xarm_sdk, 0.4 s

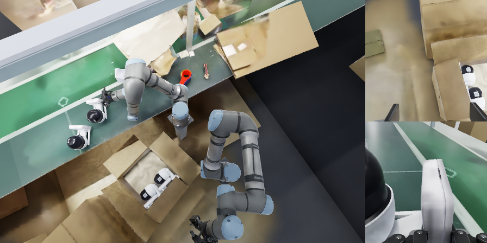R 434 -772 113, 73 -51 -45, -49 -85 18, 25. L 376 334 440, 49 1 -87, 0 -100 -1, 88. Camera 242 56 1419, -16 -21 -96, -78 62 0
right.set_servo_cartesian([434.4, -771.7, 112.8, 158.1, -61.2, -10.5])
right.set_gripper_position(244)
left.set_servo_cartesian([375.8, 334.0, 439.6, -179.3, -29.2, -0.2])
left.set_gripper_position(850)

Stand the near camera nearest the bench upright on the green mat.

right.set_servo_cartesian([434.5, -771.2, 103.9, 158.4, -62.2, -10.7])
right.set_gripper_position(0)
